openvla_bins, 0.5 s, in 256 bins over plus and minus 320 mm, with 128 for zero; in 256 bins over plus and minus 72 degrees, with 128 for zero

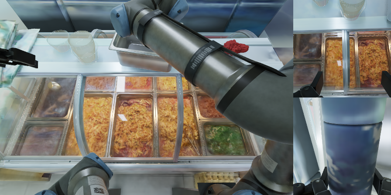R -14 -356 713, -10 4 99, -16 99 -5, 64. L -363 -96 447, -1 4 100, 100 2 1, 87. Camera 665, 0 -49 -87

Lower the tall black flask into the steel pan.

129 132 143 128 128 128 70 128 128 128 128 128 128 253
